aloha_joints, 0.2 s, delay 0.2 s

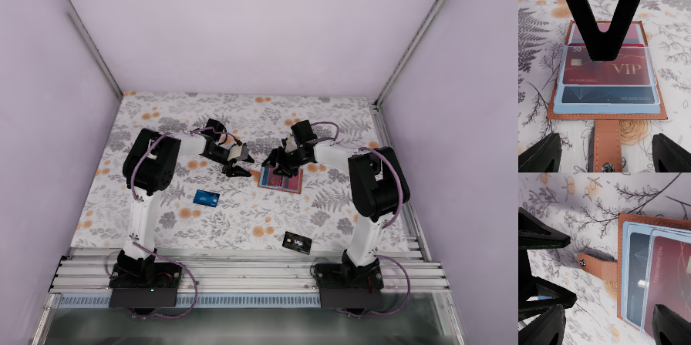R joints 21 111 67 -23 -35 38, 358 -70 57, 11 65 -75, -15 -74 -66, 55. L joints -21 131 82 -21 62 67, 370 5 38, -16 -88 -44, -99 17 2, 58. Camera -110 4 850, 49 -4 -87, 0 -100 4
[-0.371, 2.291, 1.435, -0.368, 1.079, 1.168, 0.62, 0.366, 1.932, 1.167, -0.393, -0.612, 0.671, 0.60]

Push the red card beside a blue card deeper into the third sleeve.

[-0.432, 2.313, 1.437, -0.274, 1.029, 1.073, 0.62, 0.384, 1.933, 1.243, -0.569, -0.489, 0.627, 0.50]
